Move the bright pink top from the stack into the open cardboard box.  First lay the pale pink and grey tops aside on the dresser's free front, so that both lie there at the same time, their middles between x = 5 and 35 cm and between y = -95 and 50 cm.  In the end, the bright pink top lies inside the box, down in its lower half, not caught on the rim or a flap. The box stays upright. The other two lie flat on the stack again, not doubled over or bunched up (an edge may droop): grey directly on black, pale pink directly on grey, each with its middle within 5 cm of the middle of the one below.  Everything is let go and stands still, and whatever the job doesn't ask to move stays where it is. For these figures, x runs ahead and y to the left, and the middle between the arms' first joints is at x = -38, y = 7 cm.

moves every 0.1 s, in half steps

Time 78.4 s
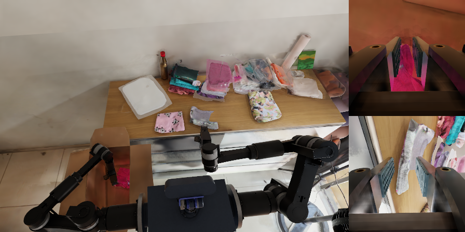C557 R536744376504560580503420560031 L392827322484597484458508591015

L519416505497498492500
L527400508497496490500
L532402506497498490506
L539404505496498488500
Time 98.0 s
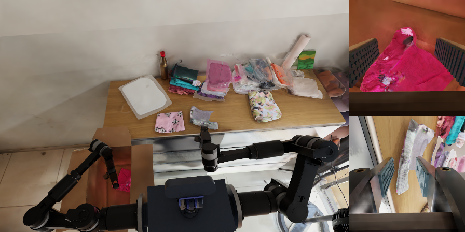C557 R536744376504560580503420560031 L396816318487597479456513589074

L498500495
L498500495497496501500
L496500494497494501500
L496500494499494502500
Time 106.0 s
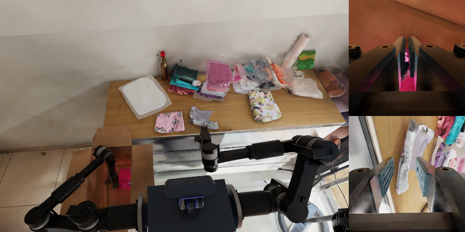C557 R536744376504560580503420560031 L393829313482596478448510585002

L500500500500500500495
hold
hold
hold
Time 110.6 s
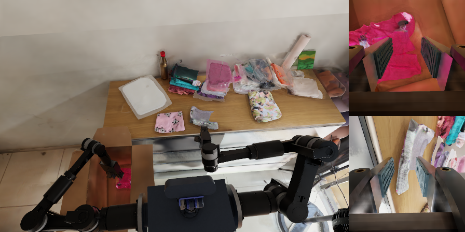C557 R536744376504560580503420560031 L401813325502599485404506528039

L500498504502494501500
L503498503502494501500
hold
hold
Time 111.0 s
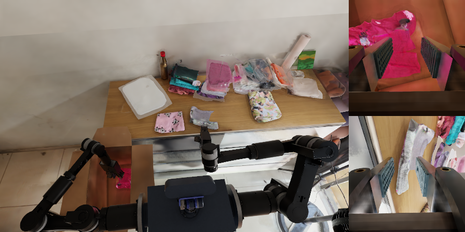C557 R536744376504560580503420560031 L402812326502599486403506524039

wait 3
L500502500500502500500
L498504499499506497500
L498504499499508497500
L496504499501508498500
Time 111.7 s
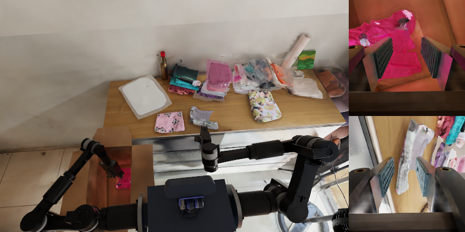C557 R536744376504560580503420560031 L402812326503599486404507528039

L496504499501510498500
L496506500498508499500
L498506499498508499500
L498504499499510497500
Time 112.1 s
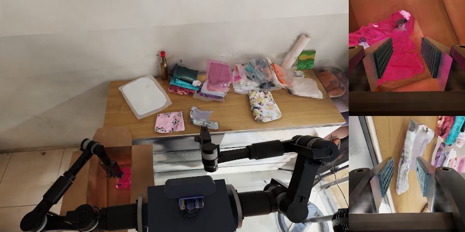C557 R536744376504560580503420560031 L401813326503599485407508535039

L496504499499508497500
L496504499501508498500
L498504499501508498500
L498504499498508499500
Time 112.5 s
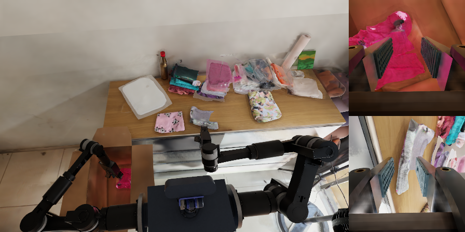C557 R536744376504560580503420560031 L401814326504599485409509540039

L498506499498508499500
L498506499501508498500
L496504499501510498500
L496504499499510497500
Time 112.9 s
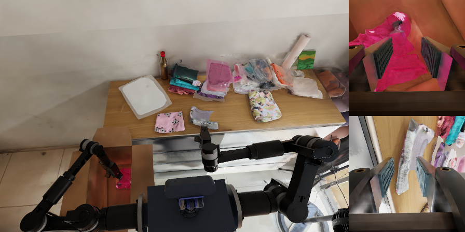C557 R536744376504560580503420560031 L400815326504599485412511546039

L498504499499508497500
L498504499498508499500
L498506499500508500500
L499506497501508498500
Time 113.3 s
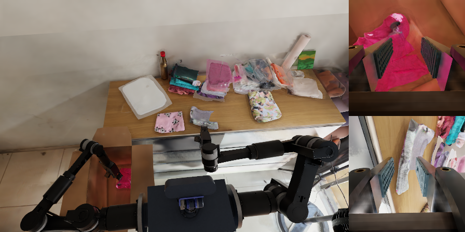C557 R536744376504560580503420560031 L400816326504599484415512551040

L497504497499508497500
L496504499499508497500
L498504499501510498500
L498504499498510499500
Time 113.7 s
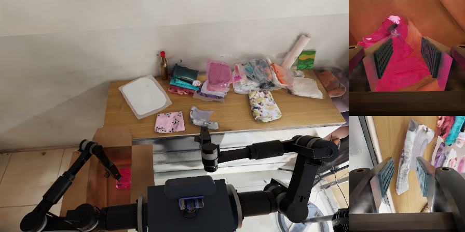C557 R536744376504560580503420560031 L399817325504599484419513557040

L498506499498508499500
L498506499501508498500
L498504499501510498500
L498504499499508497500
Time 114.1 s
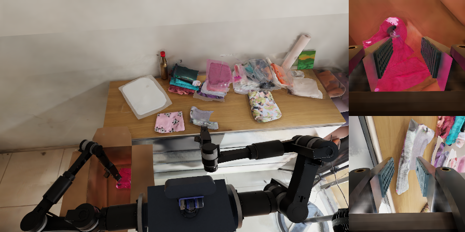C557 R536744376504560580503420560031 L399818325505598483423514562040

L500504500
L498506499
L498506499
L500504500
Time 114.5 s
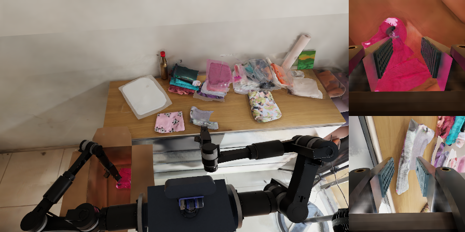C557 R536744376504560580503420560031 L399819325505598482423515562040

L500504500
L500506500
L500506500
L498506499
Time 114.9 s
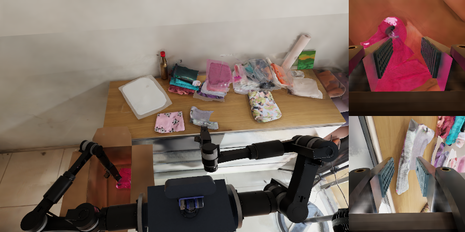C557 R536744376504560580503420560031 L399820325505598482423515562040

L498506499500502500500
L500506500
L500504500
L500504500
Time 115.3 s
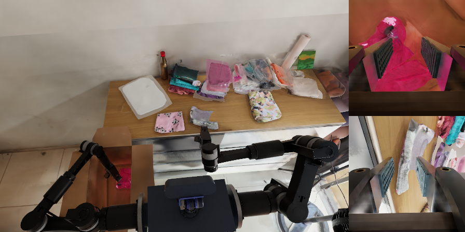C557 R536744376504560580503420560031 L399820325505598482424515563040

L500506500
L499506497
L499506497
L498506499500502500500
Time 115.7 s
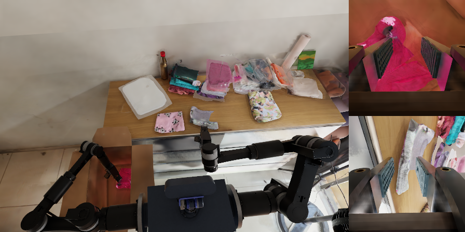C557 R536744376504560580503420560031 L399822325505598482424515563040

L500504500
L500504500
L500506500
L500506500
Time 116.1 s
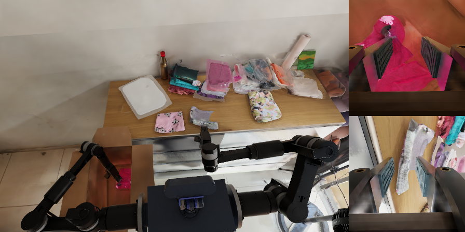C557 R536744376504560580503420560031 L399822325505598482424515563040

L498506499
L500500500
L500500500
hold
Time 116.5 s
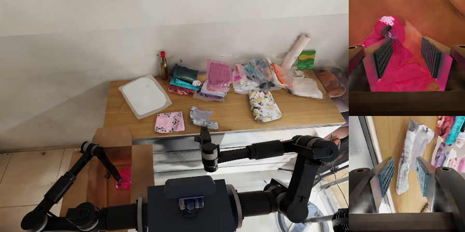C557 R536744376504560580503420560031 L399823325505598482424515564040

hold
hold
L500500500500500500460
L500500500500500500460
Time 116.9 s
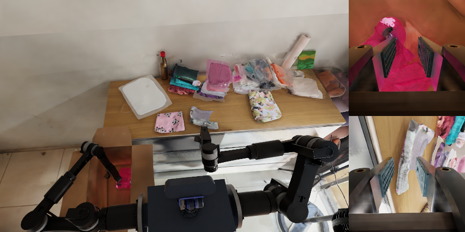C557 R536744376504560580503420560031 L398823325505598482424515564024

L500500500500500500470
L501500503500500500484
L500498500500500500484
L500498500501500498484
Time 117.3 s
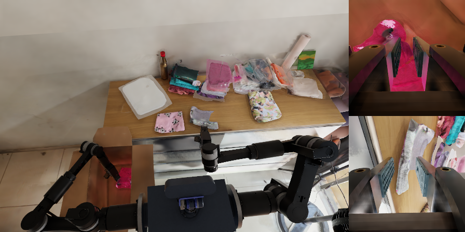C557 R536744376504560580503420560031 L398822325504598482424515563016

hold
hold
hold
hold
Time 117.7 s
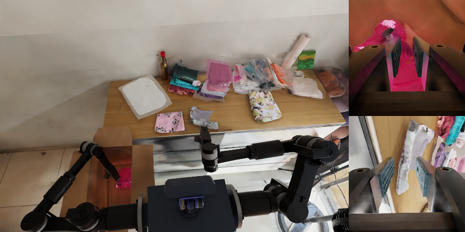C557 R536744376504560580503420560031 L398822325505598482424515563016

L502466501501506503490
L504432500500510506490
L504454500499506504486
L502488501500502500491
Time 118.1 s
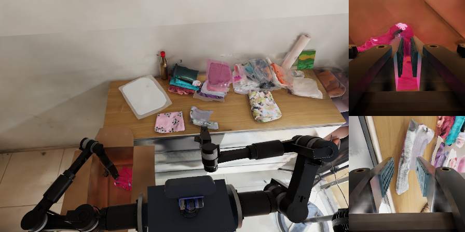C557 R536744376504560580503420560031 L398814325502598482426513566009

L500500500500500500491
L500500500500500500491
hold
hold
L501454492497498503491
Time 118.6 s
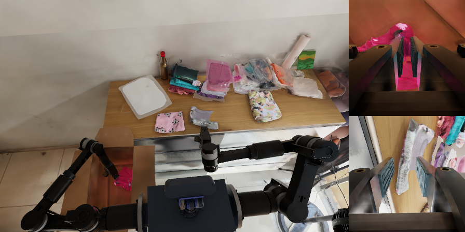C557 R536744376504560580503420560031 L398812324502598481426514565009

L504408484494498504491
L509392482492500503491
L513394477490500505491
L525396475489500500491
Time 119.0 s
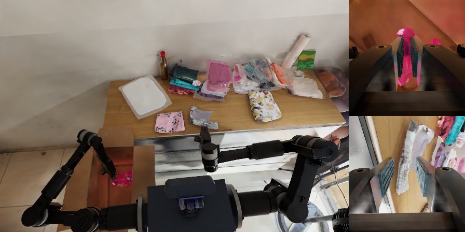C557 R536744376504560580503420560031 L401791320499597475425516564009

L533398476489498496491
L520442487493498495491
L505484498
hold
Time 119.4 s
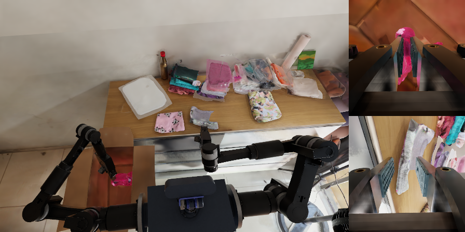C557 R536744376504560580503420560031 L404781317501596471424520562009

hold
hold
hold
L500510496499502502491
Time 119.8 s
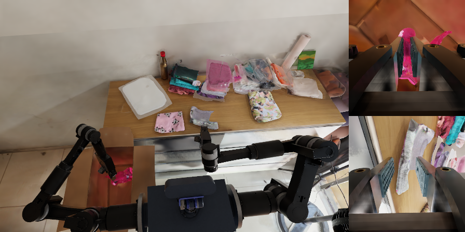C557 R536744376504560580503420560031 L404781317501596471424520562009

L497522492
L497526490499500504491
L495526490
L497528490497500501491
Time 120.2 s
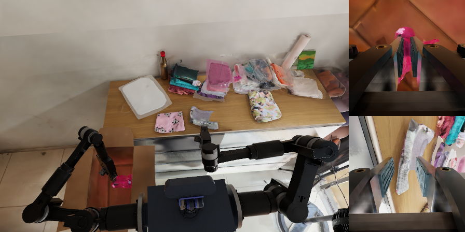C557 R536744376504560580503420560031 L403786315500595470424519562009

L497528490497500503491
L496526488
L497520492
L495518490497500503491
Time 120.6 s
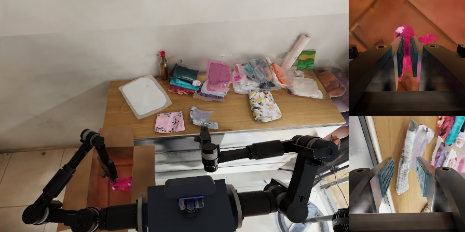C557 R536744376504560580503420560031 L403791313498595468424519562009

L495520485
L494522483495500502491
L494522483494500504491
L494524483496500505491
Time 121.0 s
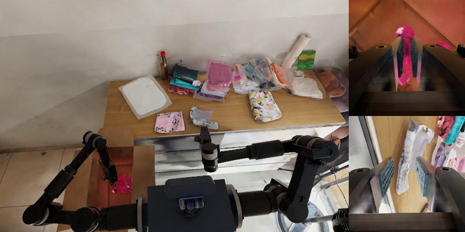C557 R536744376504560580503420560031 L401795310495594465424519562009

L494522483496500505491
L493522484
L495520490497500503491
L498518493
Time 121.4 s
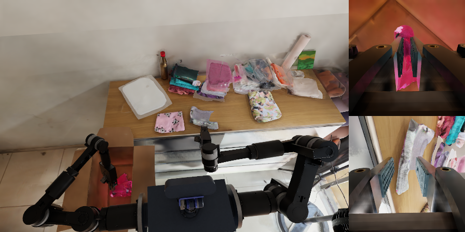C557 R536744376504560580503420560031 L400799305493592461423519561009

L500520494
L500500500500500500491
L500500500500500500491
L501506503
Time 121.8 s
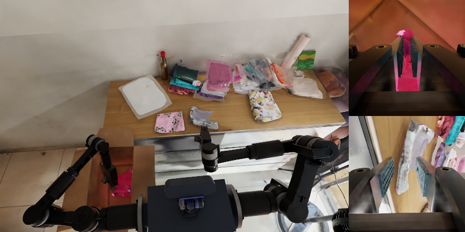C557 R536744376504560580503420560031 L400801306493592462423519561009

L502504501
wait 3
L498502499
L497502497499500502491
L497502497
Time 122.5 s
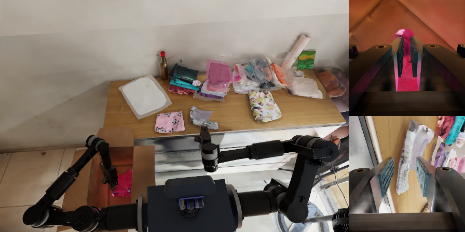C557 R536744376504560580503420560031 L400801306493592462423519561009

L497504497499500502491
L497504497499500504491
L497504497
L497504497
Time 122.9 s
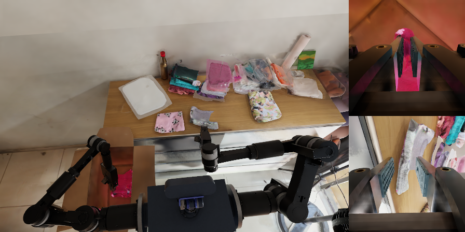C557 R536744376504560580503420560031 L399802305491592462423518561009

L497502497499502502491
L496502499
L496504499499500504491
L497504497
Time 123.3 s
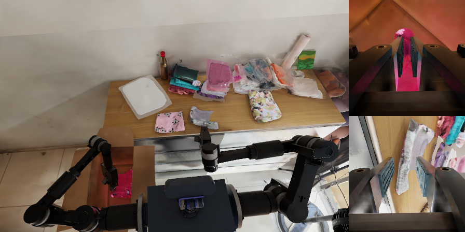C557 R536744376504560580503420560031 L399803305489592461423517561009

L497502497
L497502497499500502491
L497504497499502504491
L497504497
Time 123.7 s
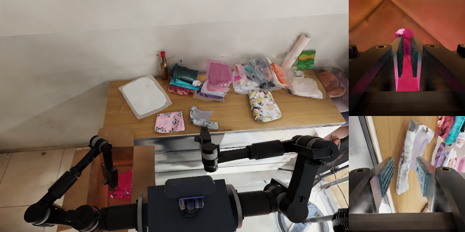C557 R536744376504560580503420560031 L398803304487591461423516562009

L497504497
L497504497499500504491
L497502497
L497502497
